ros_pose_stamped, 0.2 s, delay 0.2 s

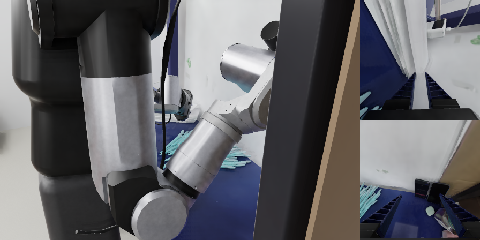R 430 -216 219, 79 13 -60, 17 -99 1, 103. L 448 453 68, 57 68 -47, 37 29 88, 28. Camera -89 -612 515, 39 84 -39, 91 -42 0
right_pose: {position: {x: 0.4303, y: -0.2163, z: 0.2191}, orientation: {x: -0.891, y: -0.078, z: -0.445, w: 0.032}}
right_gripper: {position: 0.1034}
left_pose: {position: {x: 0.4481, y: 0.4532, z: 0.0684}, orientation: {x: 0.332, y: 0.789, z: 0.493, w: 0.153}}
left_gripper: {position: 0.0284}

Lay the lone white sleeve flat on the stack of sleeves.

left_pose: {position: {x: 0.4114, y: 0.4120, z: 0.1072}, orientation: {x: 0.336, y: 0.799, z: 0.476, w: 0.148}}
left_gripper: {position: 0.0438}
